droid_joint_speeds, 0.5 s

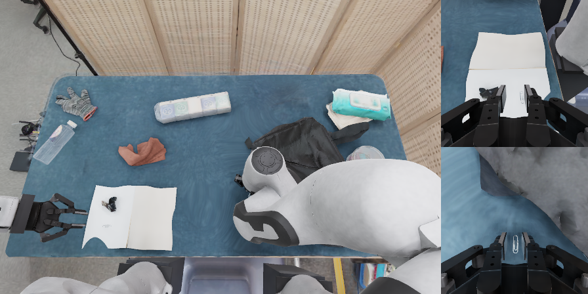R joints 15 9 11 -161 -11 169 8, 327 -79 26, 0 -1 -100, -30 -95 1, 21. L joints -10 7 73 -149 -27 107 126, 182 443 117, 4 -70 -71, -100 -5 0, 26. Camera 157 8 853, 36 4 -93, 7 -100 -1

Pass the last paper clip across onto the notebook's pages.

[0.00, -0.01, 0.00, -0.01, 0.00, 0.00, 0.00, 0.75, -0.01, 0.00, 0.01, 0.00, 0.00, 0.00, 0.00, 0.69]
